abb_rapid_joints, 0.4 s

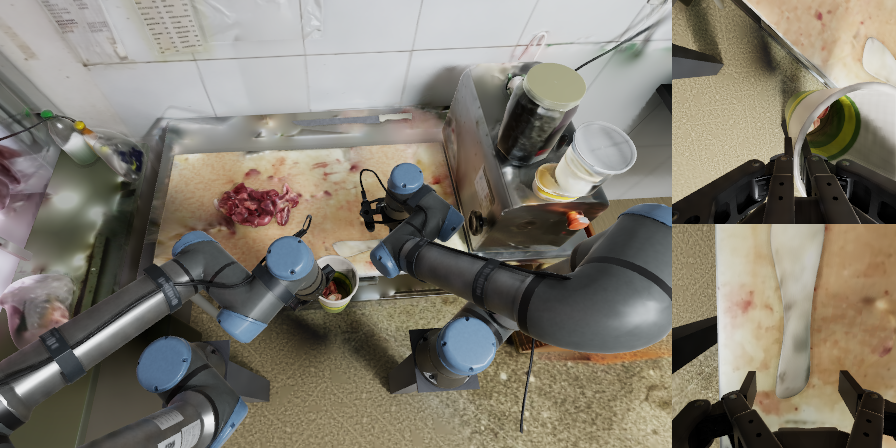R joints -51 -82 -139 -48 90 -57, 344 -223 60, 0 -1 -100, 100 9 0, 75. L joints -135 -67 -132 -64 90 -86, 144 -3 176, 9 -10 -99, 64 -75 13, 8. Camera -125 -44 1058, 46 -2 -89, -5 -100 -1
T_ROB_R: MoveAbsJ [-50.9,-82.1,-139.5,-48.5,90.0,-56.7], vmax, fine, tool0;
T_ROB_R: g_MoveTo 75.1;
T_ROB_L: MoveAbsJ [-134.9,-66.7,-132.3,-63.7,89.7,-85.9], vmax, fine, tool0;
T_ROB_L: g_MoveTo 8.2;

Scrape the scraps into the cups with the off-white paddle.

T_ROB_R: g_MoveTo 75.4;
T_ROB_L: MoveAbsJ [-120.4,-69.7,-130.0,-63.4,87.8,-71.5], vmax, fine, tool0;
T_ROB_L: g_MoveTo 0.0;
